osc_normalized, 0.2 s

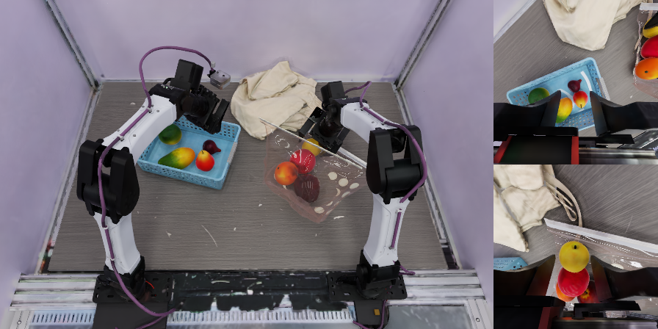R 433 -208 43, 32 10 -94, -52 -81 -26, 78. L 445 116 155, 49 -39 -78, -62 -79 0, 64. Camera -181 16 943, 52 -1 -86, -1 -100 0

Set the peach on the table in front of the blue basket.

[0.000, 0.000, 0.000, 0.000, 0.000, 0.000, -0.76, 0.000, 0.000, 0.000, 0.000, 0.000, 0.000, -0.44]
